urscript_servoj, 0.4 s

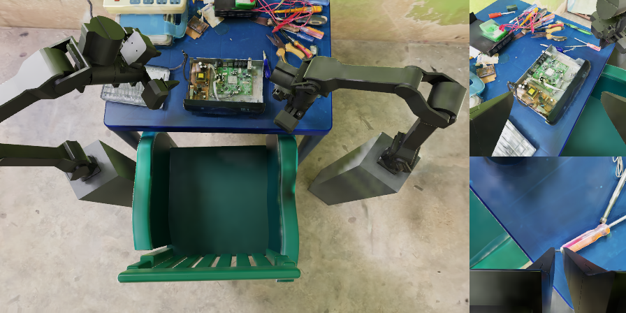R joints 12 105 73 -55 0 10, 157 -178 45, 2 3 -100, 79 -62 0, 6. L joints 1 71 73 -44 1 1, 186 173 268, 38 -64 -67, -86 -51 -1, 86. Camera -176 10 897, 22 0 -98, -2 -100 -1
servoj([0.2068, 1.8323, 1.2668, -0.9644, 0.0031, 0.1832]) # right
rq_move(236) # right
servoj([0.0128, 1.2401, 1.2723, -0.7672, 0.0132, 0.0244]) # left
rq_move(0) # left

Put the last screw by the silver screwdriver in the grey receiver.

servoj([0.2041, 2.0221, 1.6495, -0.9743, 0.0086, 0.0746]) # right
rq_move(251) # right
